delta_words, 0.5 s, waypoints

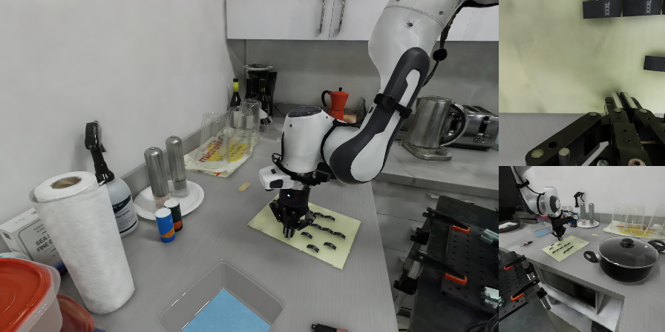R 113 474 498, -2 100 -1, 82 1 -57, 6. Camera 495, 1 47 88, 100 -1 0

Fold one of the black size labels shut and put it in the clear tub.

R left 26 up 67 near 55 tipright 1 close 6
